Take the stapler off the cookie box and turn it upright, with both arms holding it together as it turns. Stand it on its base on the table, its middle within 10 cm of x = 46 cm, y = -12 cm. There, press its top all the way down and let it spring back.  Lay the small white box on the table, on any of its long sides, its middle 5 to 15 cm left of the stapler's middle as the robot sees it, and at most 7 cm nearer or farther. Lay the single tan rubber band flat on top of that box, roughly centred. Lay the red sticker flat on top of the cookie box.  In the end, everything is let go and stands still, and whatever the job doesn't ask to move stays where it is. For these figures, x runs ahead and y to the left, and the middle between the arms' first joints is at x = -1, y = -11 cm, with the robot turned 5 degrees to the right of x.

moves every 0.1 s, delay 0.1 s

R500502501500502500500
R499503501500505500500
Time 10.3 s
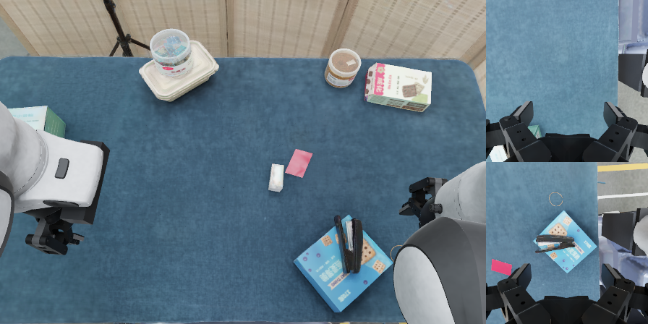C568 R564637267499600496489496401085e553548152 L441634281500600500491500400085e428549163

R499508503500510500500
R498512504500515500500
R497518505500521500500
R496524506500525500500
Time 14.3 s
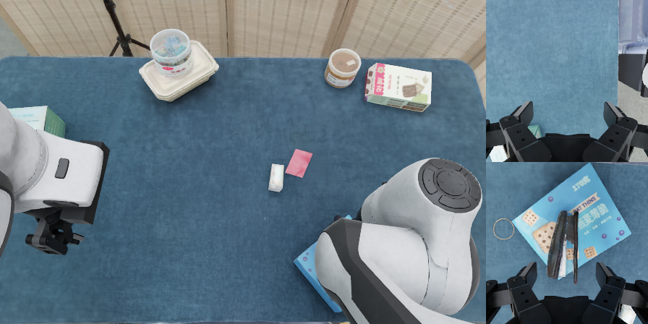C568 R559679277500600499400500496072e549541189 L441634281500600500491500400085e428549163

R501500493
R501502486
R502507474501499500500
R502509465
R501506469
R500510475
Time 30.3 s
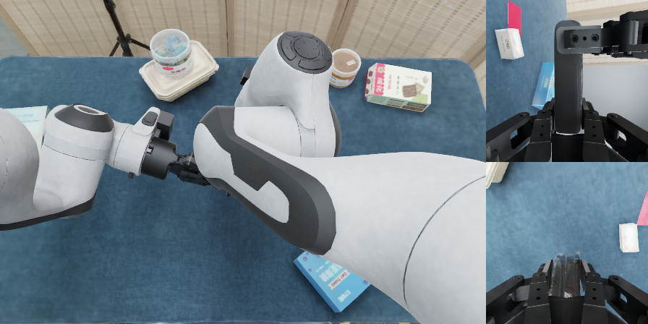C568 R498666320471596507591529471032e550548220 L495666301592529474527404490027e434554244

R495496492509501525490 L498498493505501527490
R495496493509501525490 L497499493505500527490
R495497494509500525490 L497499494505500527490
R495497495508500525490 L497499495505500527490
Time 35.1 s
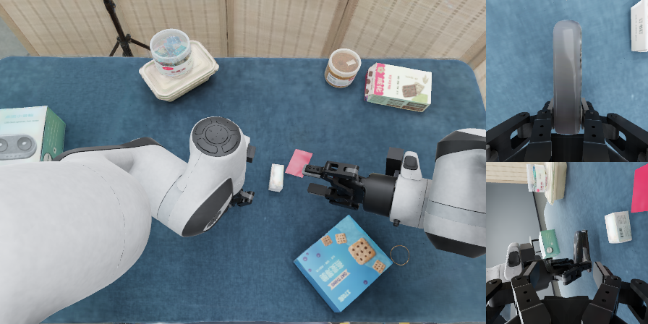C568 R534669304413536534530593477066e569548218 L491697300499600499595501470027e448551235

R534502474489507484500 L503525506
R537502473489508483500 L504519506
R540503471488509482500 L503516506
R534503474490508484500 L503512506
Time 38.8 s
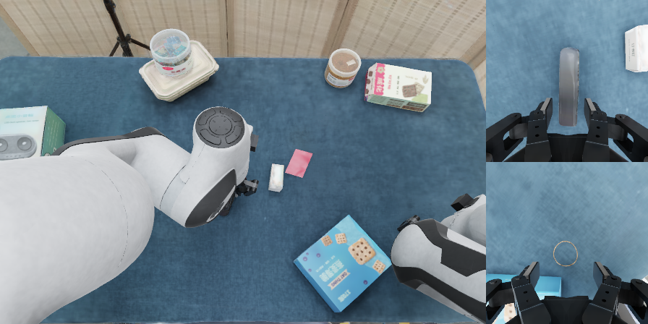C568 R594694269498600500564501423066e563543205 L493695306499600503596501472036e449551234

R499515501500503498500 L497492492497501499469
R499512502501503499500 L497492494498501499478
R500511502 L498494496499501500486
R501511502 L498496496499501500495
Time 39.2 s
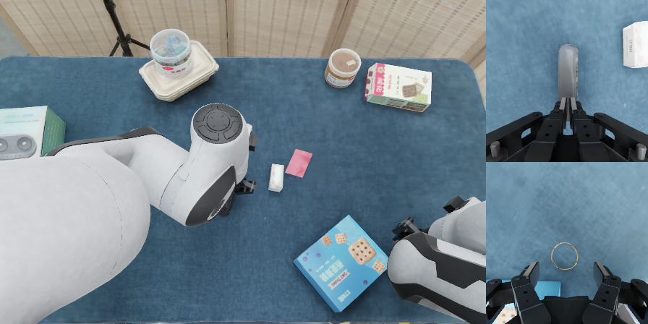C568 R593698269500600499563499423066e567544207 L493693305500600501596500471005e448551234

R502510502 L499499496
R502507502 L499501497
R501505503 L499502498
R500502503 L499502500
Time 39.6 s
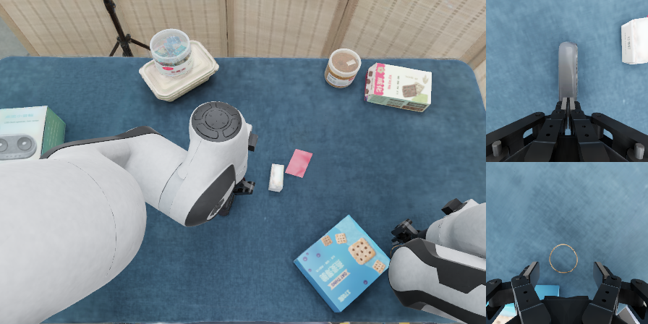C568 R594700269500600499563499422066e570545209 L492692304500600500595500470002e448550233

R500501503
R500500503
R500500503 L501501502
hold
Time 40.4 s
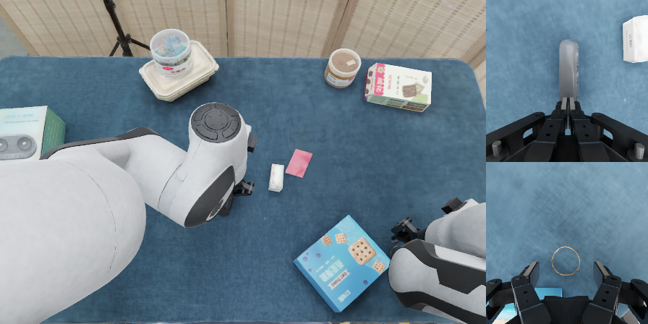C568 R594701270500600500562500421066e571545210 L492692304500600499595500470002e448550233

hold
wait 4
L500503500
L500506500
L500510500
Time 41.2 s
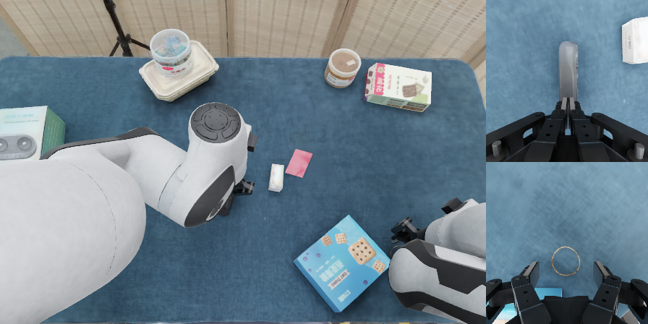C568 R594701270500600500562500421066e571545210 L492692304500600500595500470002e448550233

L500514499
L499517499
L499518498
L498518497
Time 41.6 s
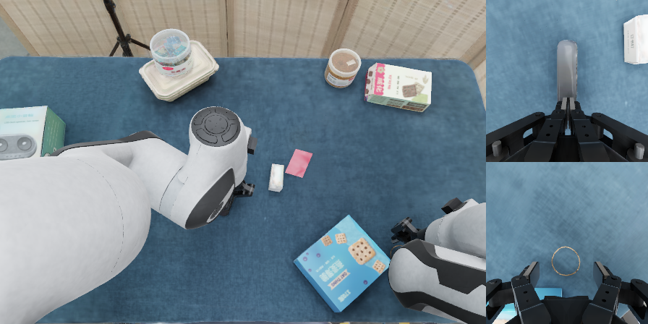C568 R594701270500600500562500421066e571545210 L493696304501600500596499470002e448551235

L497517496
L496519495
L495521493
L495522493
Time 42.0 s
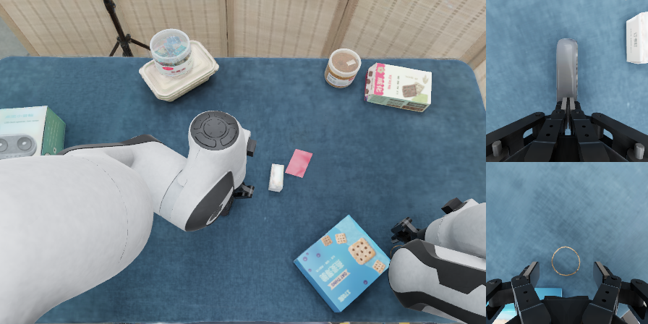C568 R594701270500600500562500421066e571545210 L493697303501600500596499471002e449552236

L494524492
L493526491
L493528490
L492528489498500502499
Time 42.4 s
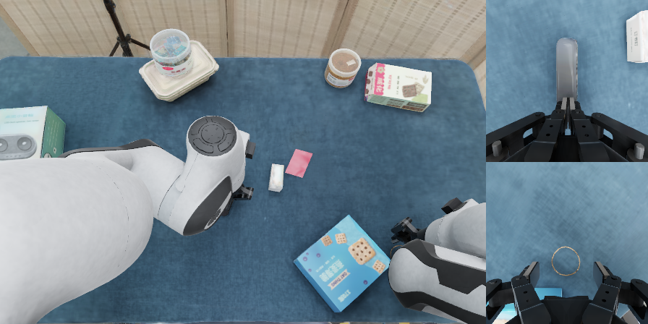C568 R594701270500600500562500421066e571545210 L492698303502600502595498470002e449552236

L492528489498499502499
L492528489498499503499
L492528489497499503499
L492528489497499503499
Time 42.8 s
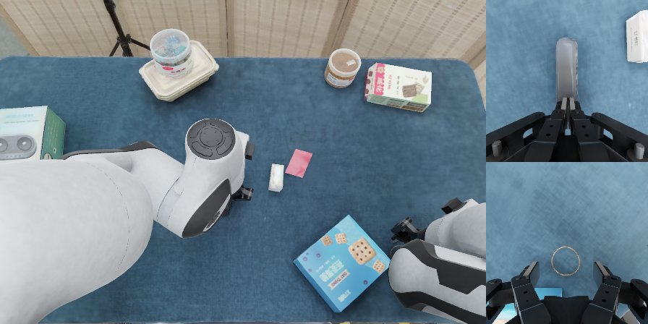C568 R593701270500600500562500421066e571545210 L492698303503600503595498470002e449552236

L492528489497499503499
L492528489497499503499
L492528489497499503499
L492528489497499503499
L492528489497499502499
L493522490497499502499
L494516491496499502499
L498503495496499503516
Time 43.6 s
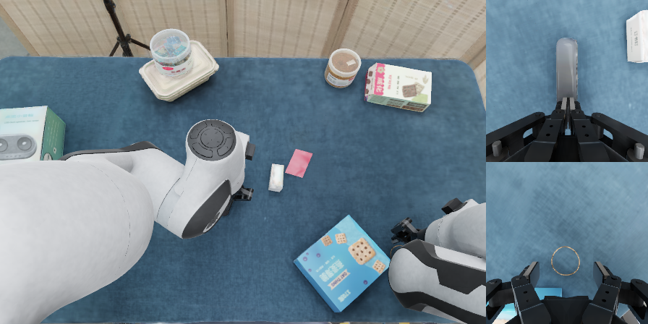C568 R594701270500600500562500421066e571545210 L492698303502600503595499470002e449552235

L503490499496498503516
L516480507496496502537
L529472513497494502529
L541476516497492501540
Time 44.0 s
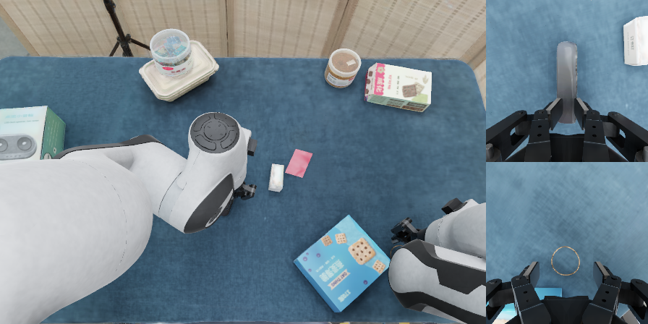C568 R594701270500600500562500421066e571545210 L494695305501600502596499471024e449551235

L548481518498492501537
L550487518497491501529
L549498519497491502526
L545505519497491502518
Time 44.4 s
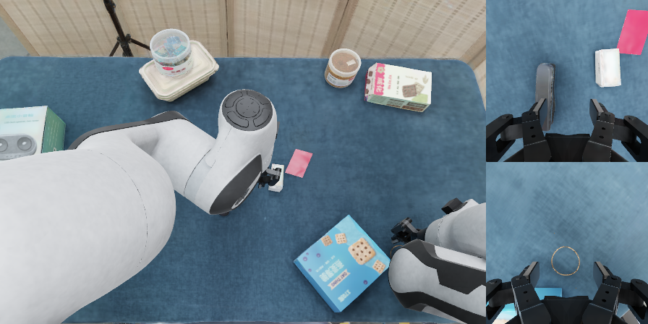C568 R594701270500600500562500421066e571545210 L506688310502600503597499477057e452552235

L540509518497492502509
L528509514497493502500
L521511512498494502500
L515511511498495503500
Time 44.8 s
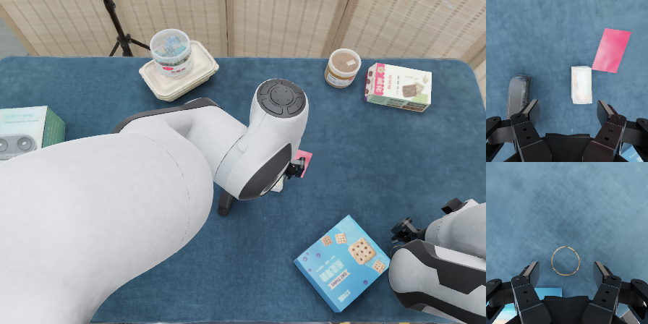C568 R594701270500600500562500421066e571545210 L517690314502600501599498483070e457557240

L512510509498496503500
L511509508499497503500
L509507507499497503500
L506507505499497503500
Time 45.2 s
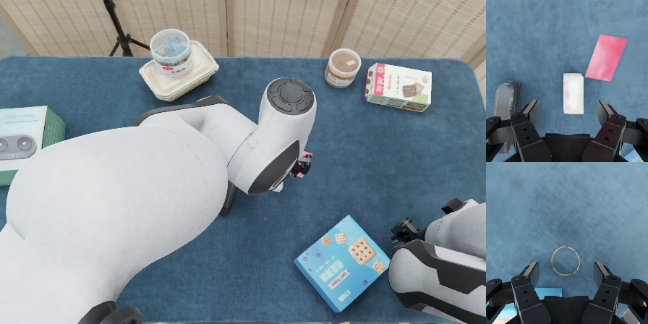C568 R594701270500600500562500421066e571545210 L521693316503600501599498485070e460560243

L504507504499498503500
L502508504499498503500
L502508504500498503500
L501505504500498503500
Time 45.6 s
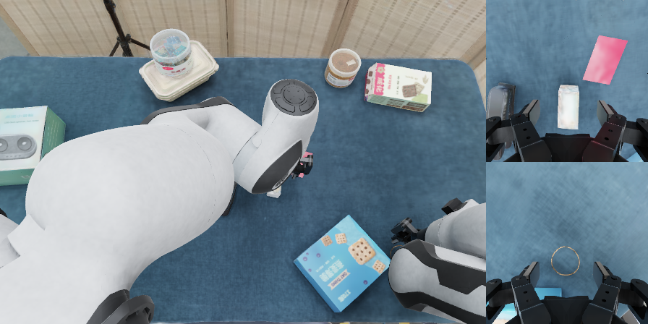C568 R594701270500600500562500421066e571545210 L522696316502600500599498486070e461562245

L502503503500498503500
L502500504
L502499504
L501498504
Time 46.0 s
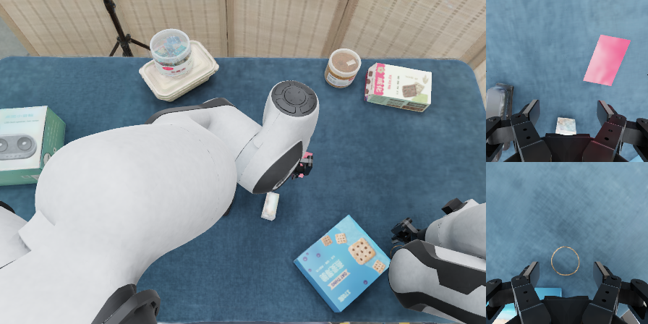C568 R594701270500600500562500421066e571545210 L522697316502600499599498487070e462563245

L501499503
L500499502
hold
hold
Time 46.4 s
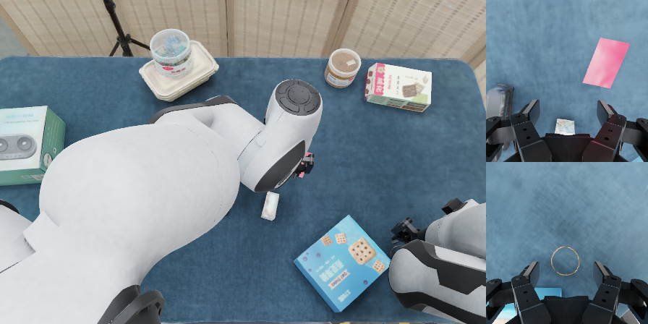C568 R594701270500600500562500421066e571545210 L523697317501600500599499488070e462563245

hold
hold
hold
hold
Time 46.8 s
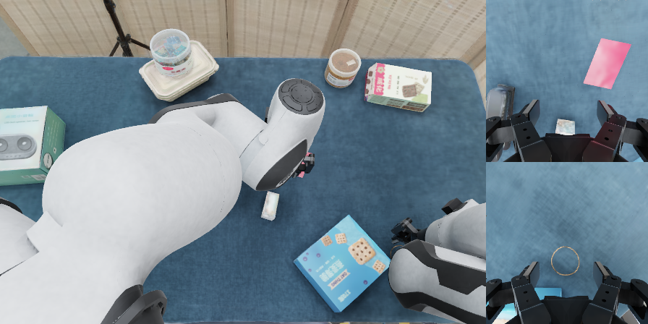C568 R594701270500600500562500421066e571545210 L523697317499600500599501488070e463563245

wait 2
L499500495500502499500
L498500490
L495500479500505499500
L493499470500507499500
L493497470501508499500
L492494471502508498500
L492492474502507498500
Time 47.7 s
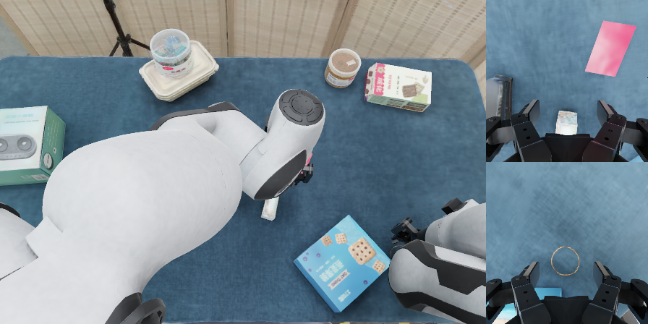C568 R594701270500600500562500421066e571545210 L522699311498600498599502484070e462562244

L492492476502507498500
L492493478502506498500
L493493481502506498500
L495494484502505497500
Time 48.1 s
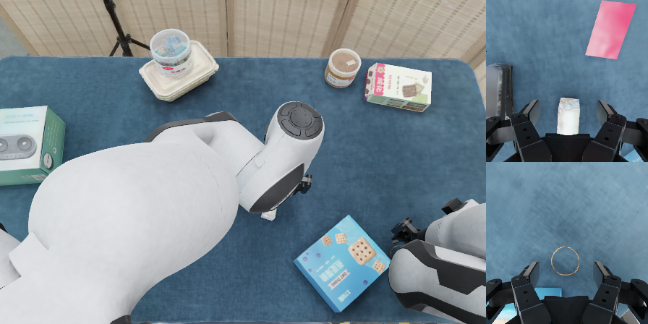C568 R594701270500600500562500421066e571545210 L520698307497600499598502481070e461560242

L495494485501505497500
L495494485501505497500
L495495485501505497500
L496495487502504497500
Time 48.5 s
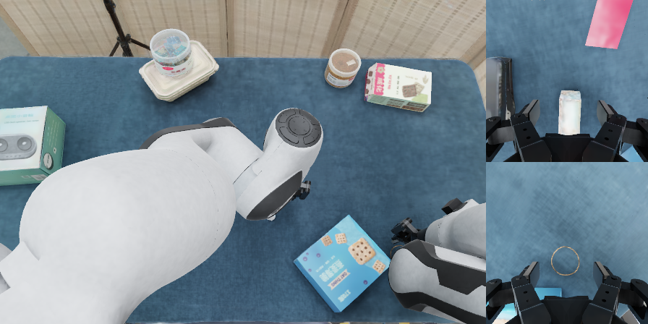C568 R594701270500600500562500421066e571545210 L519698304497600499598502478070e461559240

L497495489502503497500
L497494492502503497500
L497494493501503498500
L498494494501502498500
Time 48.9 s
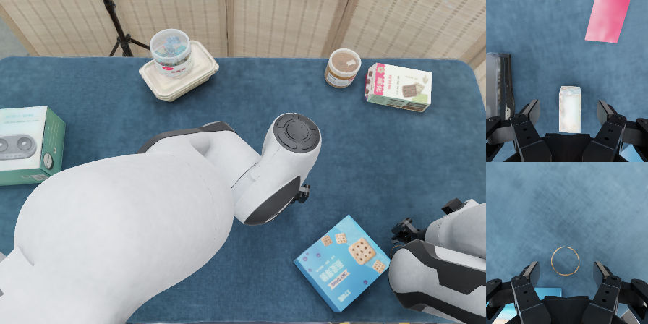C568 R594701270500600500562500421066e571545210 L519698302498600499597502477070e460558239

L498495494501502498500
L498495495501502498500
L498497496
L498498498
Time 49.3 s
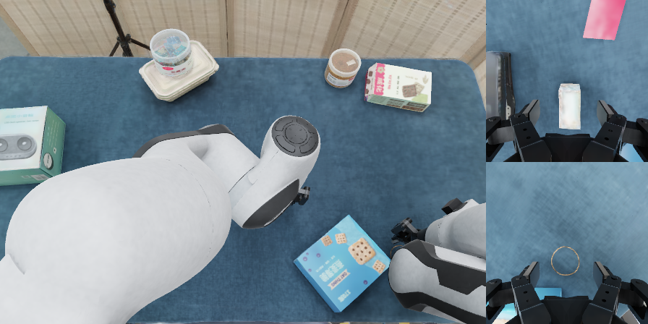C568 R594701270500600500562500421066e571545210 L519697301499600500597501475070e460557238

hold
hold
hold
L502501501
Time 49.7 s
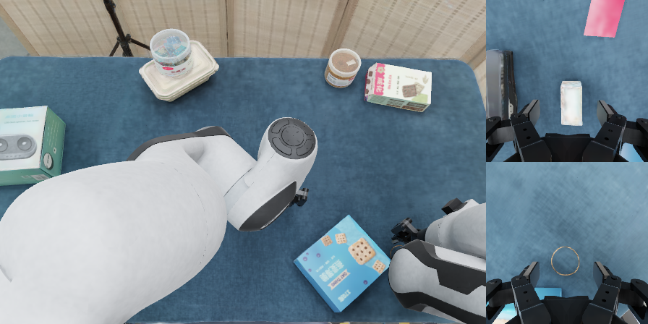C568 R594701270500600500562500421066e571545210 L518696300499600500597501474070e459556237

L502501500
L503501500
L502501500
L502502501
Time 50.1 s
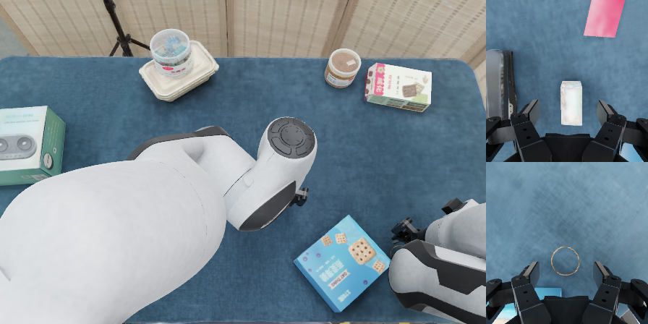C568 R594701270500600500562500421066e571545210 L518696300499600500597501474070e459556237

L501502501
L501502501
L501502501
L501502501
L501502501
L501501501
L501501501
L501500502
L501500502
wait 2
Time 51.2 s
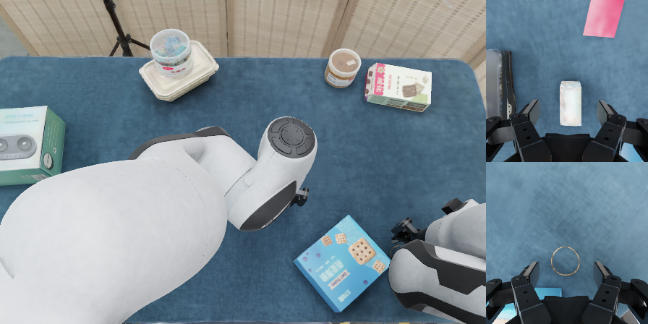C568 R594701270500600500562500421066e571545210 L518697300500600500597500474070e459556238

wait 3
R500503500 L500503499
R500506501 L501506499
R500508501 L501508499
R500511502500500500500 L502509499
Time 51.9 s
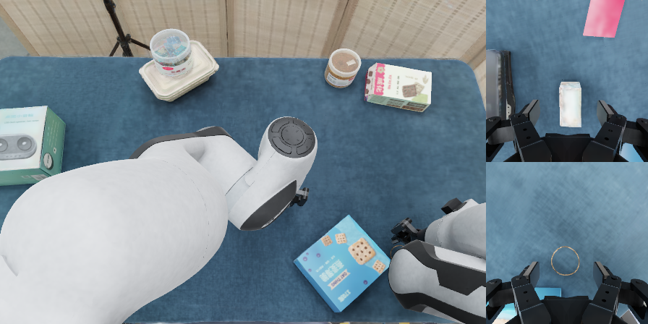C568 R594701270501600500562500422066e572546210 L518697300500600500597500474070e459557238

R500514503 L503510500501499500500
R499514504 L504509500
R498515505 L504510500
R499515507 L504510500
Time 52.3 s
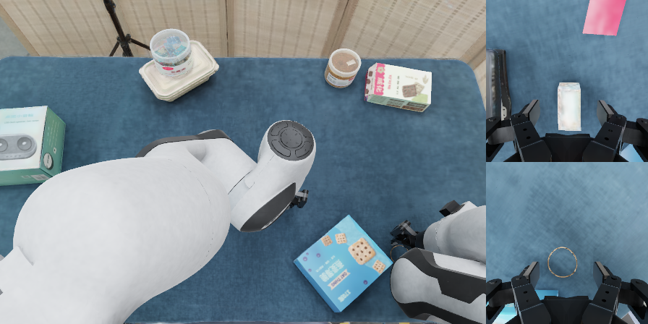C568 R594703269501600500563499422066e574546211 L519700300500600499597500474070e460558240

R500514508 L503509500
R500514508 L503509500
R501515508 L502509501
R501515507 L501509501
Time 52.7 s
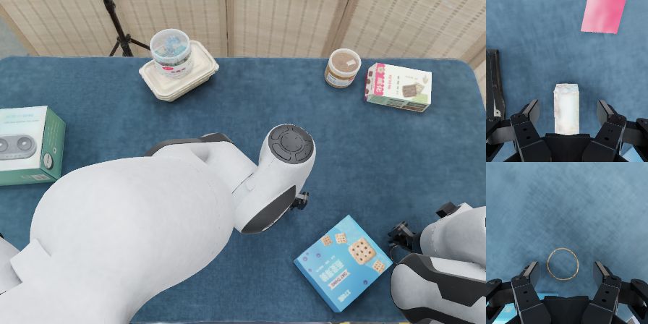C568 R594705269501600500563499422066e576548213 L519703300500600499597500474070e461559241

R501516507 L501510501
R501516507 L501509501
R501516507 L501509501
R501516507 L501506502
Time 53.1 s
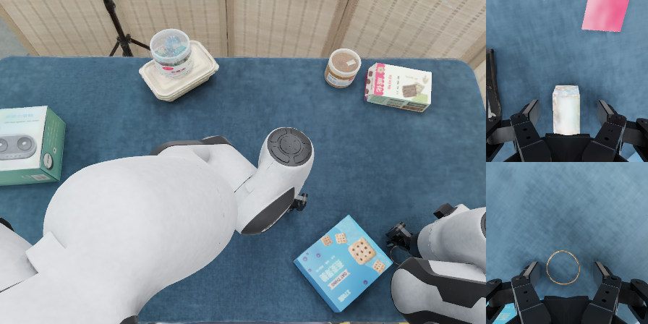C568 R594708269501600500563500422066e578549216 L519705299500600499597499474070e462560242

R501516507 L501503502
R500500500500500500500 L500500500500500500500
L500500500
R500499500
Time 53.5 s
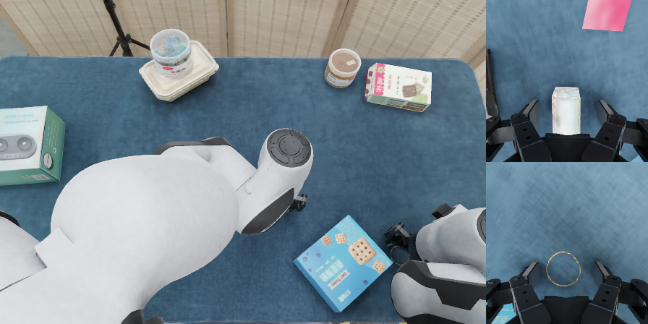C568 R594708269502600500563499422066e578550217 L519707300500600499597499474070e463561243

hold
hold
hold
hold
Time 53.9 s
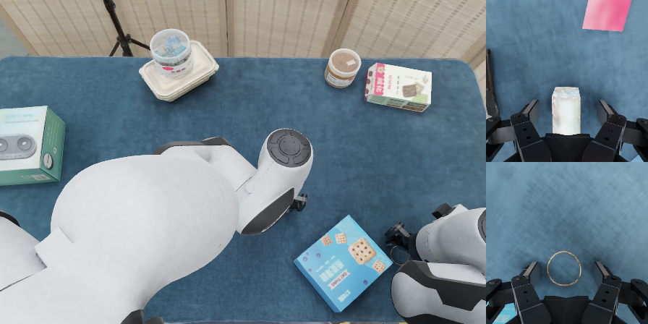C568 R593708269501600501563500423066e578550216 L519707300500600499597499474070e463561243

hold
hold
hold
hold
